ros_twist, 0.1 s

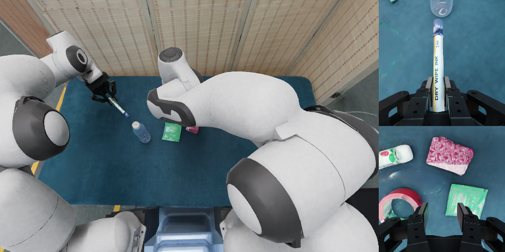R 497 1 160, 0 1 -100, -100 2 0, 38. L 560 317 132, -30 -27 -91, -71 71 2, 13. Camera 104 -49 903, 37 0 -93, -4 -100 -2

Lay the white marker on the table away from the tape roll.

right_twist: {linear: {x: 0.093, y: 0.131, z: -0.086}, angular: {x: 0.00, y: 0.00, z: 0.00}}
right_gripper: {position: 0.038}
left_twist: {linear: {x: -0.114, y: 0.044, z: -0.173}, angular: {x: -0.19, y: 0.23, z: 0.15}}
left_gripper: {position: 0.000}
